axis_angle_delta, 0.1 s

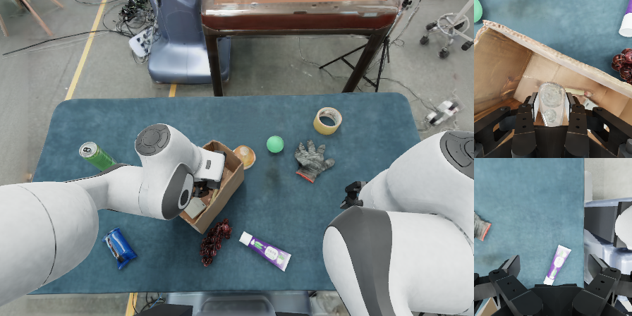R 319 -248 298, -6 0 -100, -100 -1 6, 85. L 468 76 125, 11 -21 -97, -98 12 -14, 34. Camera 225 -29 847, 40 4 -91, 6 -100 -2

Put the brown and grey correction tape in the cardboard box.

left position: 1.9 -1.2 -4.3; rotation: -0.97 0.21 0.14 3.7; gripper: 0.0
